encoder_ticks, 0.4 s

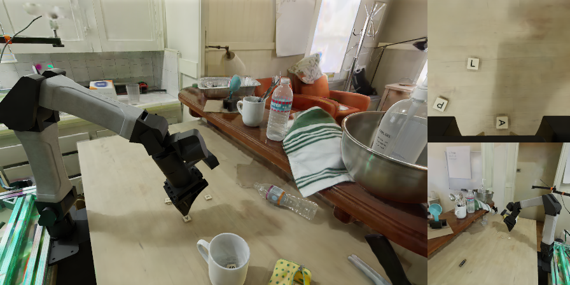R joints -32 95 71 -45 -11 -27, 299 -169 40, 41 -2 -91, -4 -100 1, 34. Camera 125 -590 488, 48 74 -47, 85 -53 3
1689,3125,2855,1540,1923,1739,34

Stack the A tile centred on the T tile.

1677,3134,2856,1554,1907,1721,34
